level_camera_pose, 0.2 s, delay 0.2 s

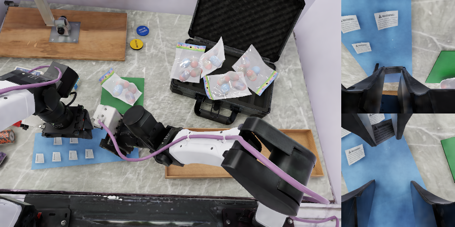R -115 687 215, -82 54 21, 25 0 97, 53. L -181 651 223, 7 100 -1, 2 1 100, 26. Camera 707, 8 91 41, 100 -9 0
R471672304418554521525500597053 L455663306507600499502501600026

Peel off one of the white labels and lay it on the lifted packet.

R469666305417551522525499597052 L454656305518598496514502599020
